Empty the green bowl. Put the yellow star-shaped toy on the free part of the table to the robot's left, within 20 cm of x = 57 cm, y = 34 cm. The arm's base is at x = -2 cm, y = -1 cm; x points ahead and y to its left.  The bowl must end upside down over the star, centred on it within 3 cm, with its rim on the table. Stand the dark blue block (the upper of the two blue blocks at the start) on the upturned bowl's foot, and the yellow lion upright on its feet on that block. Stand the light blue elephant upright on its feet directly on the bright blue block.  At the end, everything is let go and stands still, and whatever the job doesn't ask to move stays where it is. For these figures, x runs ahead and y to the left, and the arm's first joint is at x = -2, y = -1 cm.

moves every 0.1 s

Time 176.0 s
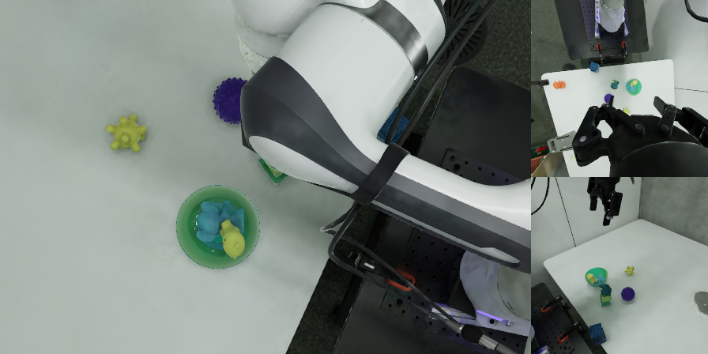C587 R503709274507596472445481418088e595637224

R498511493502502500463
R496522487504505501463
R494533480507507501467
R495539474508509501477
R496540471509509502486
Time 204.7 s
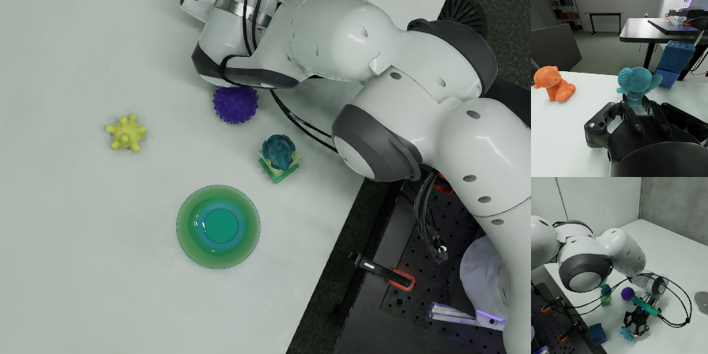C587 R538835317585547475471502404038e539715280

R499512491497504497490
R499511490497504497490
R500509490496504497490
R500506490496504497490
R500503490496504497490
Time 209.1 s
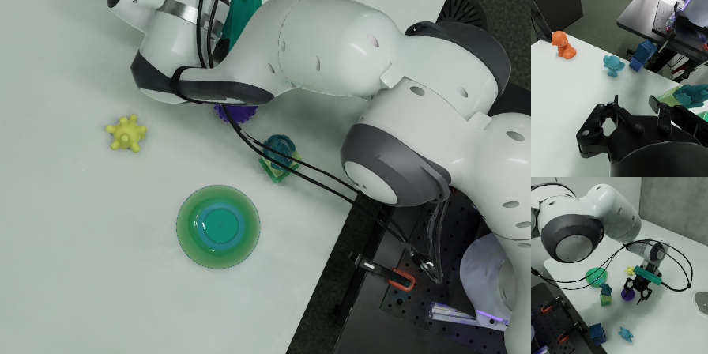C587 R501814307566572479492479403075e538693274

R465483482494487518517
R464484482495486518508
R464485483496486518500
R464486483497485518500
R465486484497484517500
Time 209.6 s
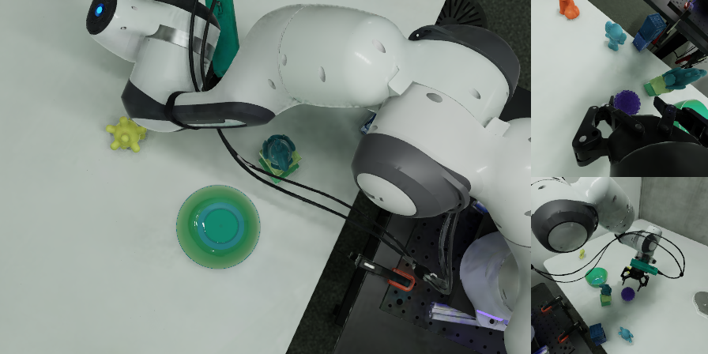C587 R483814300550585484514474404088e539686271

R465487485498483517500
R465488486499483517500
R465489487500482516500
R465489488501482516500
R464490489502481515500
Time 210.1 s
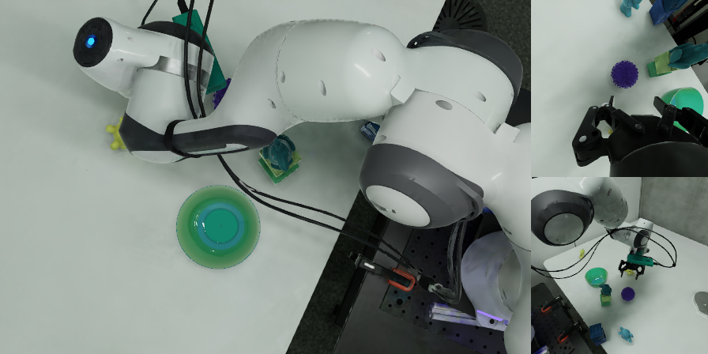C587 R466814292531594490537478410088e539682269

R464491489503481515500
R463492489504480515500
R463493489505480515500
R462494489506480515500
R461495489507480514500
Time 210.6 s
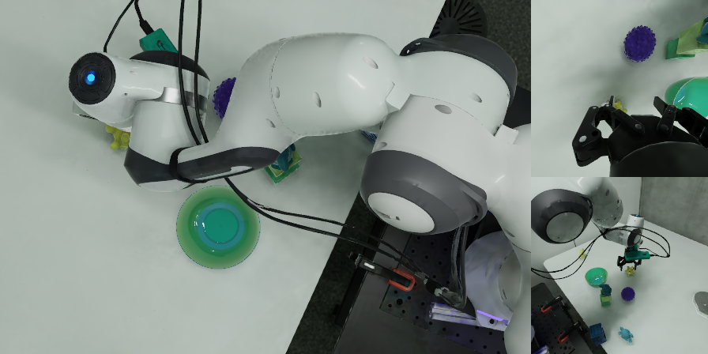C587 R450814285512599497558490419088e538682267

R462496489508480513500
R465498490507482512500
R472499493506485509500
R477501497506487507500
R481502501506489506500
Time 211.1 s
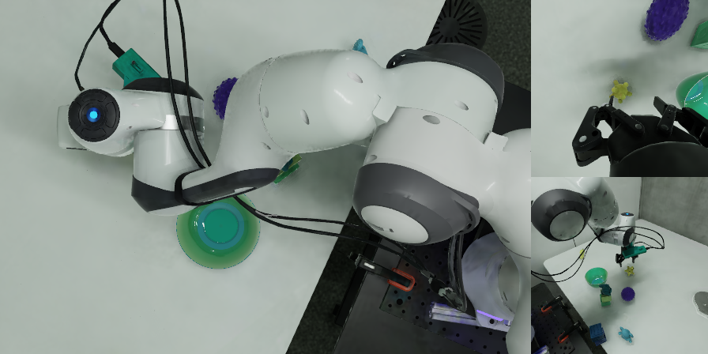C587 R438815279498600502571503430088e536683265

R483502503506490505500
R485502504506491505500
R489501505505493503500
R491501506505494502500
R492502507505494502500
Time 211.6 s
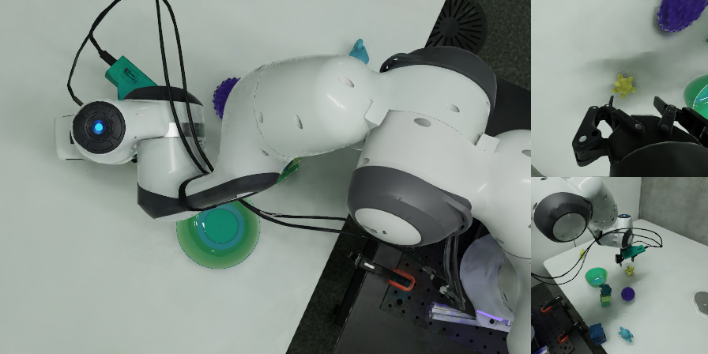C587 R434817278492600504575509434088e535684265

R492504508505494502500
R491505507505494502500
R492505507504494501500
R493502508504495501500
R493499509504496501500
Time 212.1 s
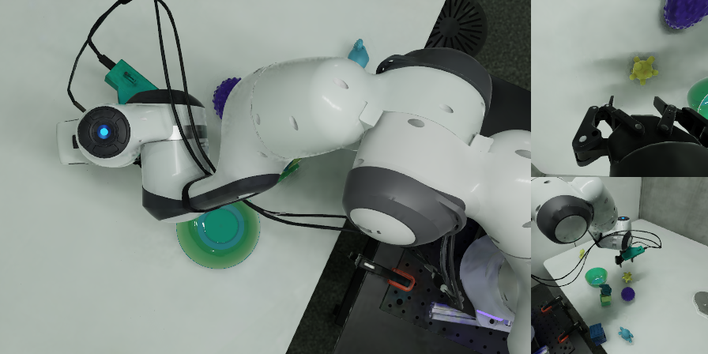C587 R434820277490599505576511436088e534686265

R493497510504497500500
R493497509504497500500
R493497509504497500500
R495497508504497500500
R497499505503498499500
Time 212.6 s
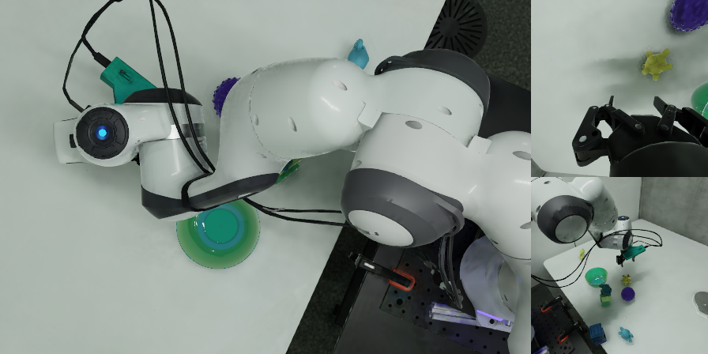C587 R432819279489599508578514439088e534686264

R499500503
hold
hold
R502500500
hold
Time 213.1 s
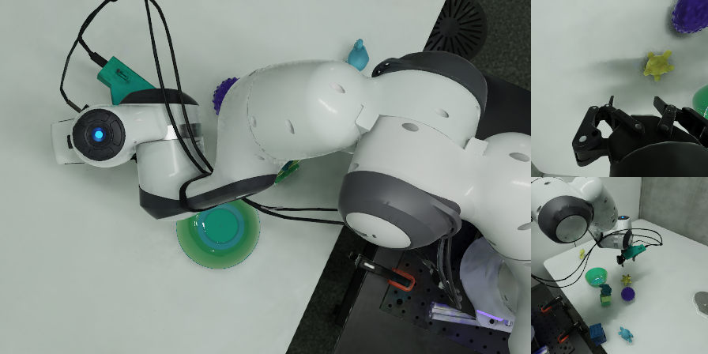C587 R432819280490599509578514439088e533686264

hold
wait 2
R508489500499498500500
R515479500499496500500
R530475501499494500500
R544473501499493500500
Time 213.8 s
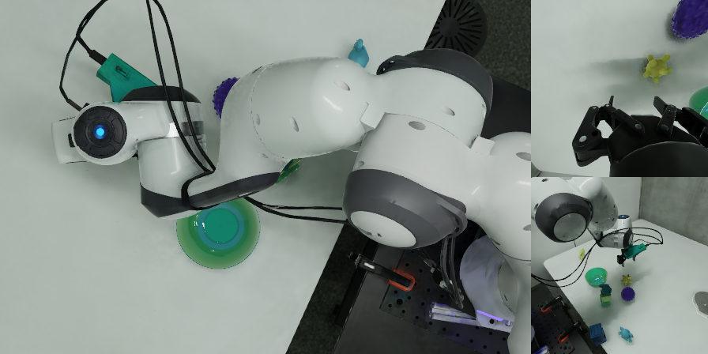C587 R434817281490599509581513442088e535684264

R554479500499492500500
R555485499499492501500
R548490496498494502500
R540496494498495502500
R532500493498495502500
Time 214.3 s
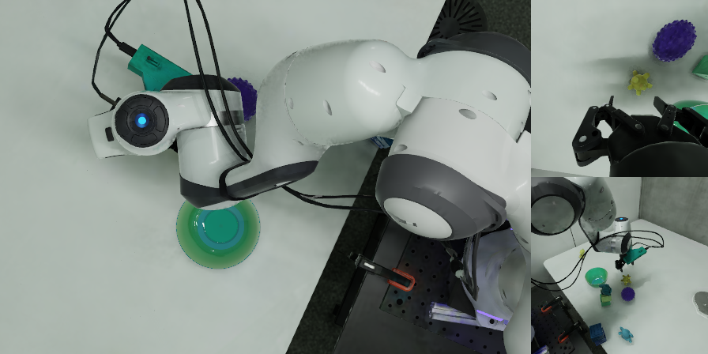C587 R448815283490599508585513449088e542676267

R526501493499496502500
R522501494499496502500
R517501495499497502500
R513501497499498502500
R510502498
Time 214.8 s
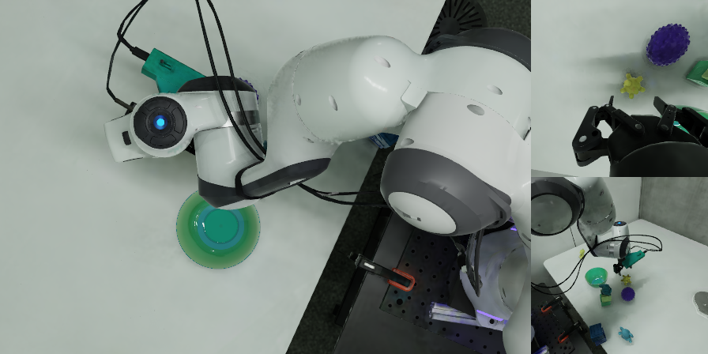C587 R453817282490599507587512452088e543675267

R508503498499498502500
R506505498499498503500
R505504497499499503500
R504503496499499503500
R503501495
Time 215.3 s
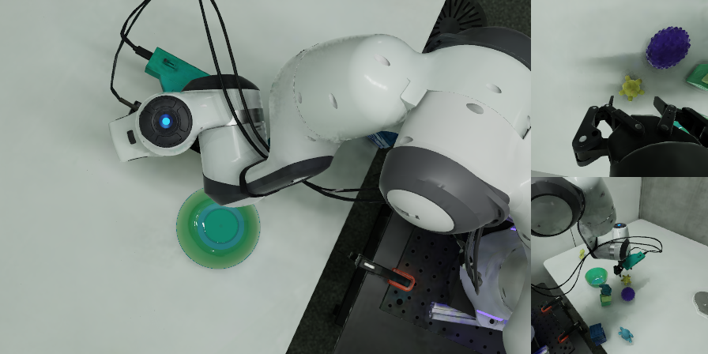C587 R454819283490599508587512453088e543676268

R502500495
R502499495
R502499495
R503500495
R503499497
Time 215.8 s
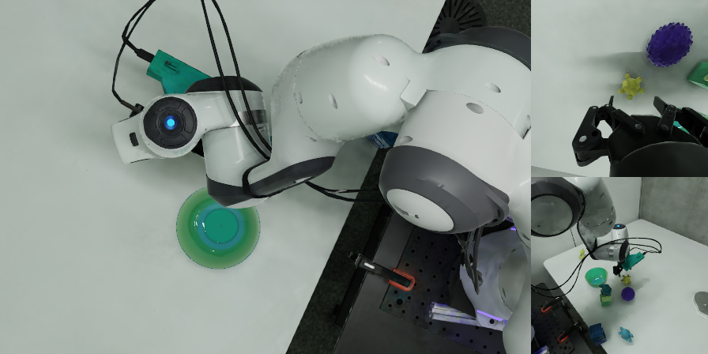C587 R454819282488599507587514453088e544676268

R503498499
R502497501
R502496502
R502496502
R502497501
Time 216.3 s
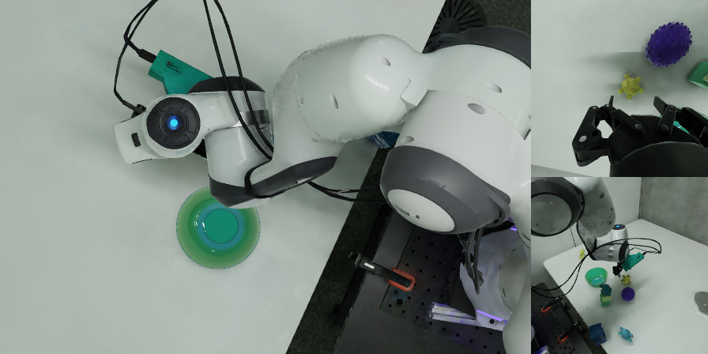C587 R454819282488599507587514453088e544675268

R501498500
hold
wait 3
R498514501
R497527502499499500500
R495539502
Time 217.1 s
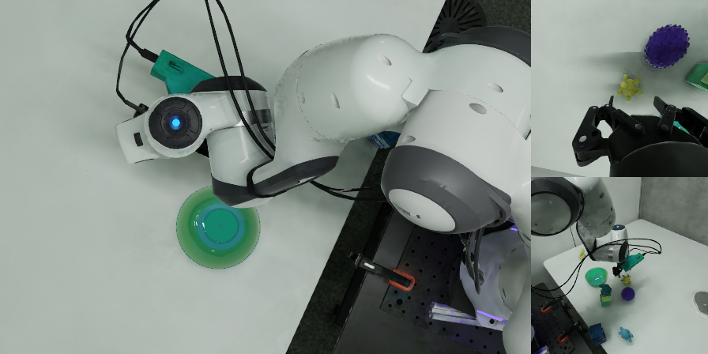C587 R456820282488599507588513454088e544676268

R491549503
R487547503
R484543503
R483531502
R484521502
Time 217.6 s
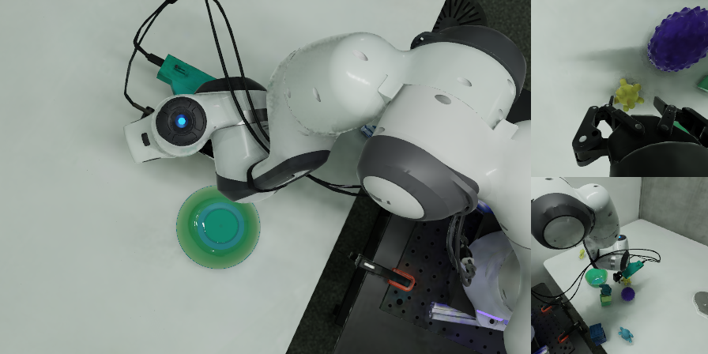C587 R456832282489599505588512454088e540684271

R486513503
R488509503
R490509503
R491509502
R492509501501499500460
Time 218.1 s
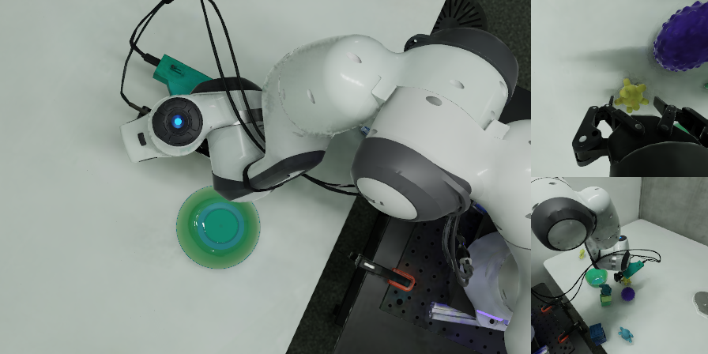C587 R454834283488599505588513454086e538686270

R494508500501499500460
R496505500501500500460
R499502501500500500460
R499501501500500500460
R500502501500500500460
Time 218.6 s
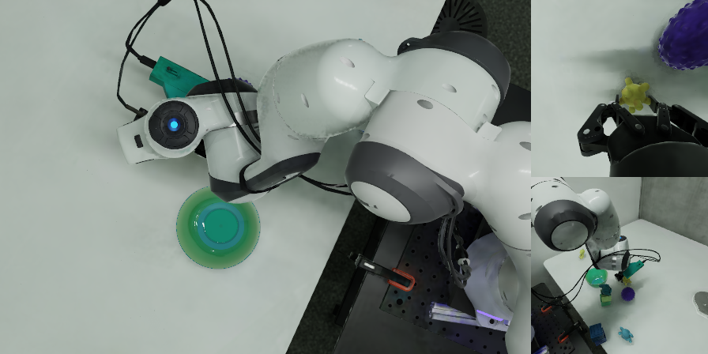C587 R452835282488599506588514455066e537687270

R500494501500500500460
R500485501500500500460
R500472500
R501459499
R500451491499499499490
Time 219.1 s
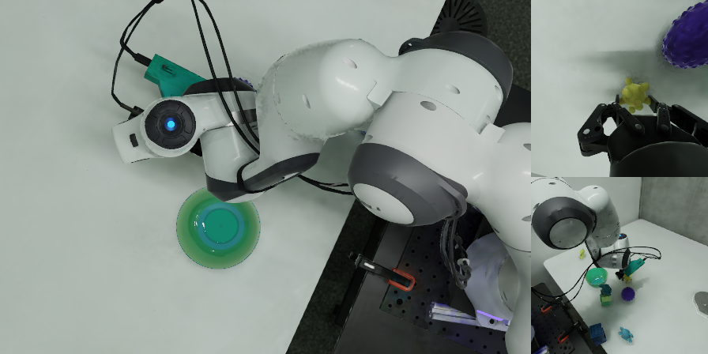C587 R449831283486599507588516455066e538686269

R502447483499498498490
R503453471498497497490
R504461462498496496490
R503471456498496496490
R501479454499496496490
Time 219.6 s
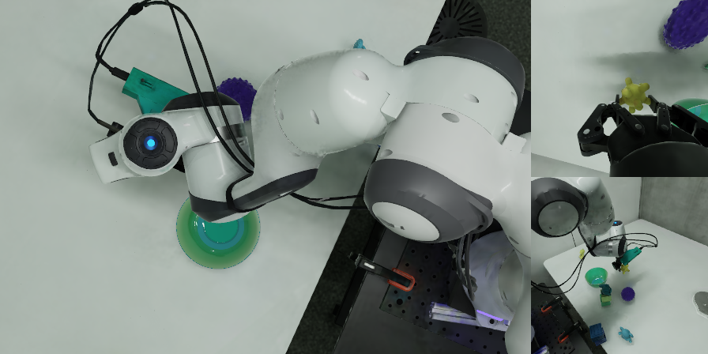C587 R443818273484599506589517458066e539679265

R499485453499496496490
R498488452499497496490
R496490454499498496490
R495492456500498496490
R492494458500498496490
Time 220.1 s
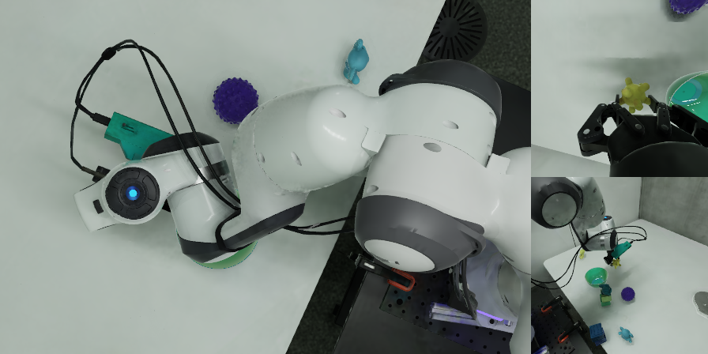C587 R438817256485599505591516463066e535678258

R490496459500498497490
R488500459500498497490
R487504459499498497490
R487508460499498497490
R486511461500498497490
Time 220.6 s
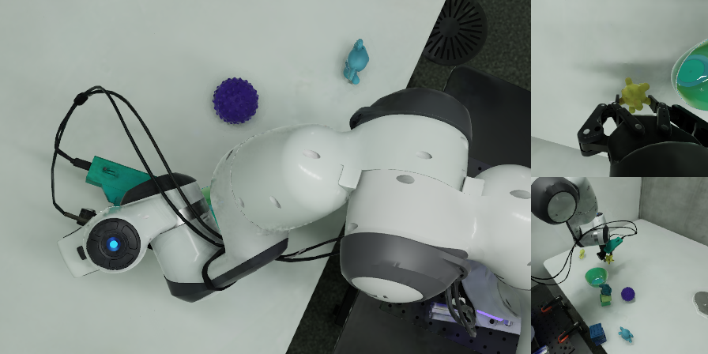C587 R432818239485599504593516467066e529681251

R485513462500498497490
R485515463500498497490
R485517467500498497490
R487518472500499497490
R490516481
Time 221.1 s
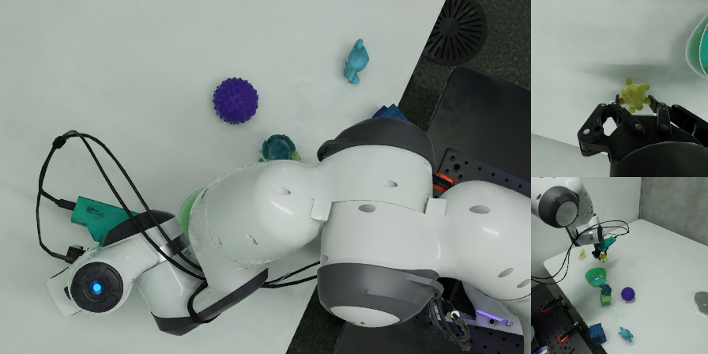C587 R426825225485599504594515470066e523688245

R494517490500500498490
R498516497
R500515501
R500512502
R499509502
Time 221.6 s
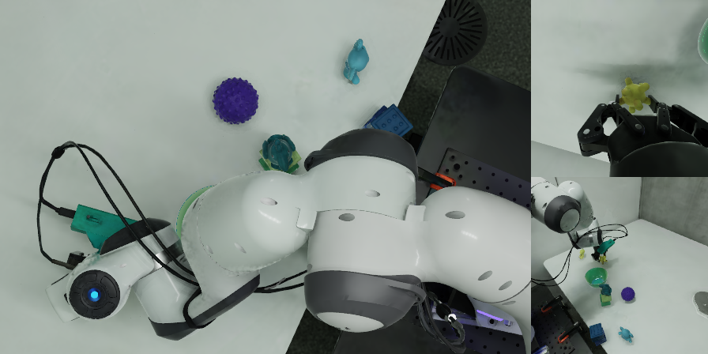C587 R425832223487599504594514470066e520693243

R499507501
R499506501
R499506500
R499505500
R499503500
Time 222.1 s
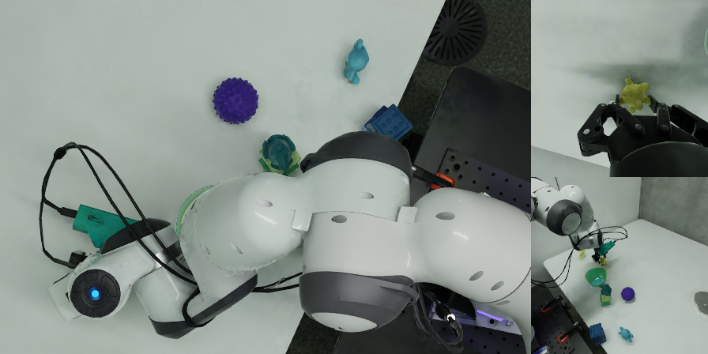C587 R425835223487599504594514470066e519696243

hold
hold
hold
R499499501500499500522
R499498501500499500522
R499498501500499500522
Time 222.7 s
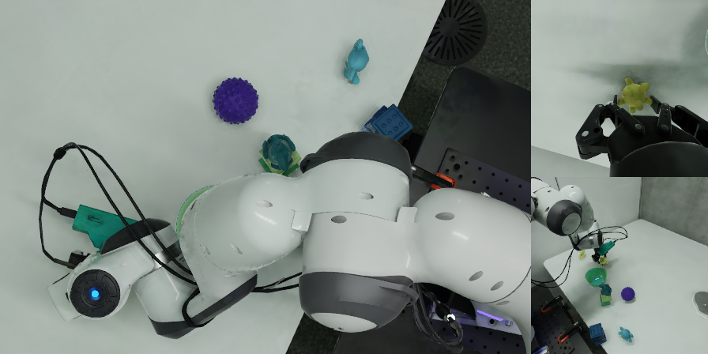C587 R425835223487599504594514470078e519696242

R500498501500499500515
R500485501500499500506
R501471501
R502460501505497500500
R505452501510494499500
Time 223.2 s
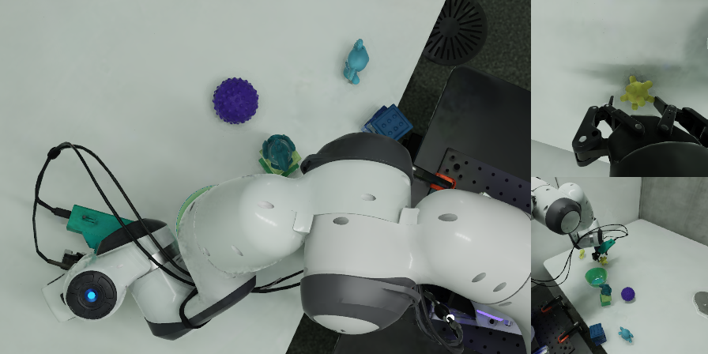C587 R422831223485599505594516471088e520694241

R513451500517490498500
R519453500522488497500
R526457501525488496500
R530459502527489496500
R534461504527489495460
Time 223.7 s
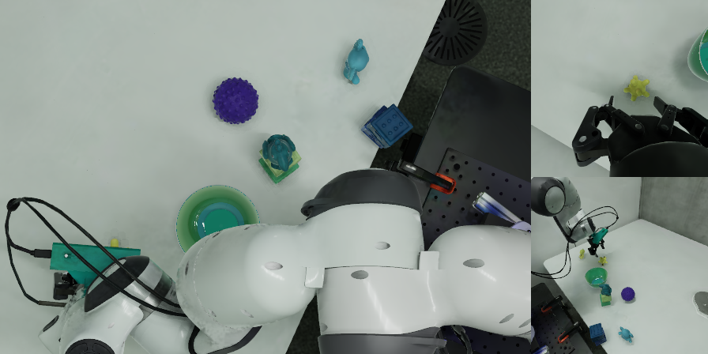C587 R423818220483594528598520492086e522683230

R536463505527489495460
R539465506527490494460
R541468506527490493460
R543471505527491492463
R544473505526491491472
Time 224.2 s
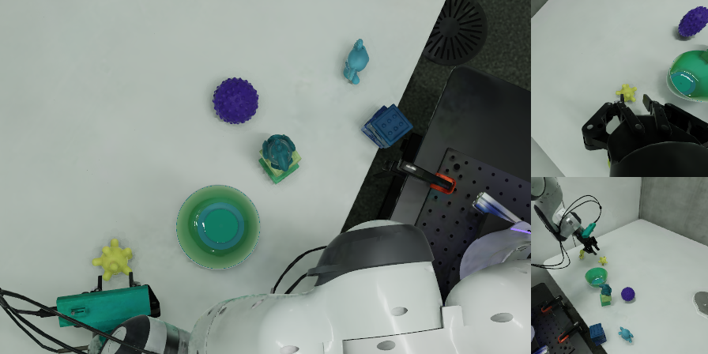C587 R432809219482582554598514512043e525676217

R545476505526492491481
R546478506526492490490
R546481507527493490500
R545484507526493489500
R536487508519495492500
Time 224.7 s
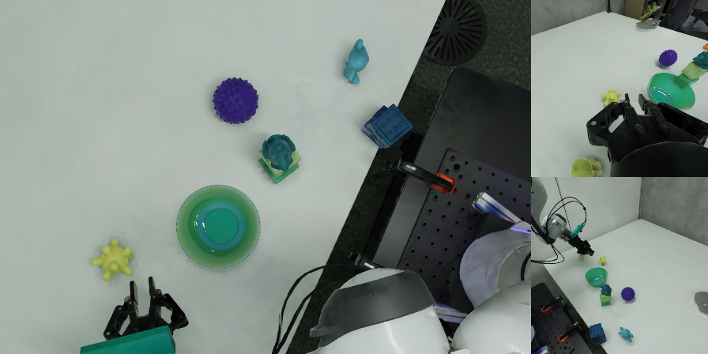C587 R444805217482563575597498525028e527675206

R532491509517496492500
R528495513516497492500
R527497514515498491500
R524499512513499491500
R519501512511499492500
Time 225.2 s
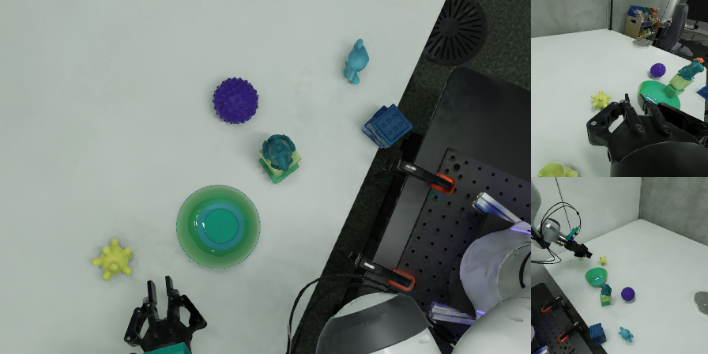C587 R451805218482551584596488527028e527677200

R515501513509499493500
R512501514508499493500
R511502514508500493500
R510501514508500493500
R508500510506500494500
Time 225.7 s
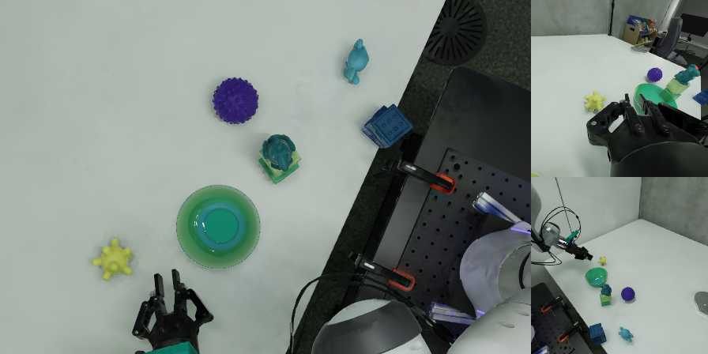C587 R453807221483545587595483527028e526680199

R507498507505500494500
R507497506503500495500
R506495506503501495500
R506495506503501496500
R507495506503501496500
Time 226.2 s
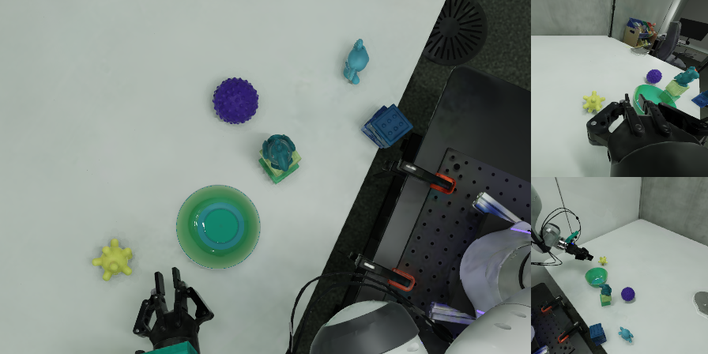C587 R453807222483543588594481528028e526680198

R507497504502501496500
R506499503501501497500
R506500501
R505501500
R505501500
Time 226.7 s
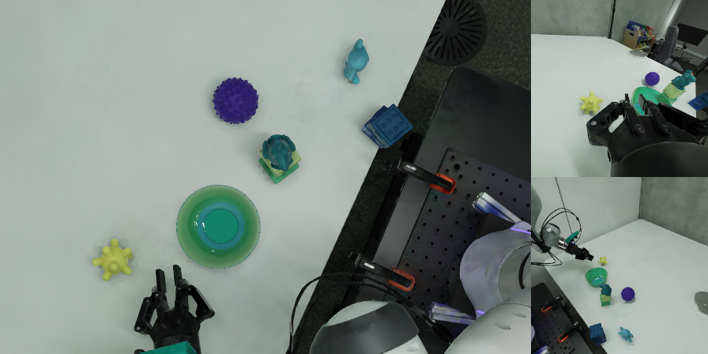C587 R454806223484542589594478527028e526681198

R504501499
R503500499
R502500500
hold
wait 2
R499501512
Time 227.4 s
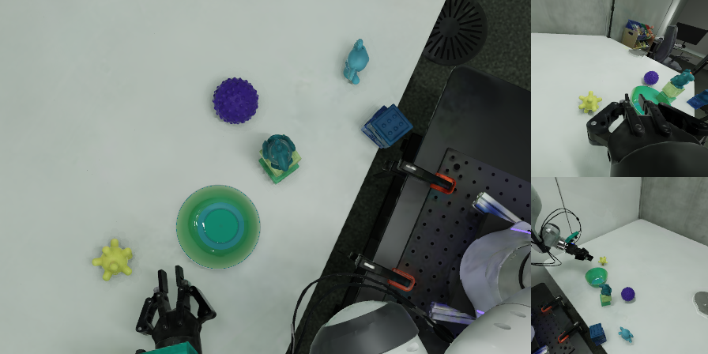C587 R455806223485542589594478526028e526681199

R497502523
R495504532
R492505538
R491512535
R493519531499497501500
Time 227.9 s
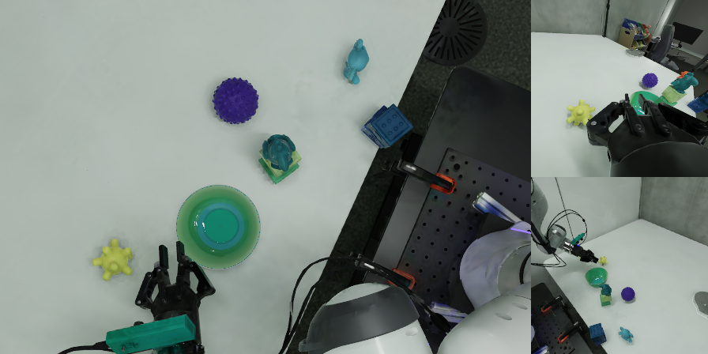C587 R455808234488542590594477523028e524681202

R496528520499496501500
R499536510499496501500
R499536503499496502500
R498534500499497503500
R493524499499497504500
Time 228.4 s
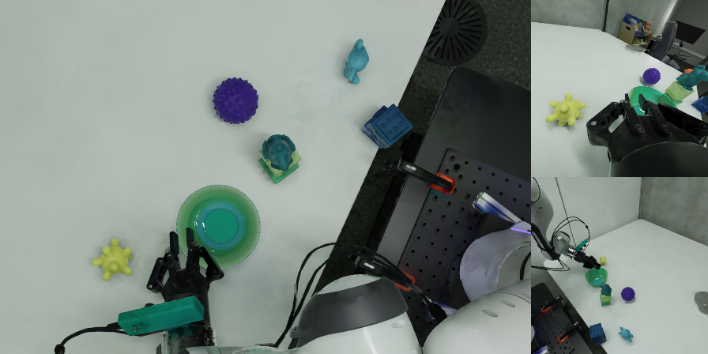C587 R458817238489543590594475524028e522685204

R489515499500497504500
R488510499500497504500
R488507499500497504500
R488506499500497504500
R488505499500497504500
